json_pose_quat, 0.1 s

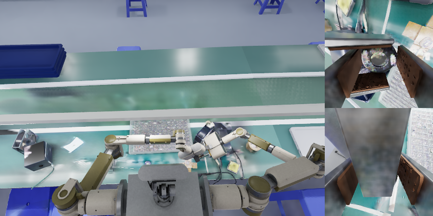R 303 -243 172, -19 74 -65, 97 25 0, 43. L 301 -242 167, 14 -48 -87, -23 84 -50, 44. Camera -106 8 1372, 54 -2 -84, -4 -100 0
{"right": {"position": [0.303, -0.243, 0.172], "rotation": [0.332, -0.554, -0.719, -0.256], "gripper": 0.043}, "left": {"position": [0.301, -0.242, 0.167], "rotation": [0.038, -0.128, 0.957, -0.257], "gripper": 0.044}}

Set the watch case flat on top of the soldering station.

{"right": {"gripper": 0.040}, "left": {"position": [0.296, -0.244, 0.169], "rotation": [0.034, -0.127, 0.957, -0.258], "gripper": 0.039}}
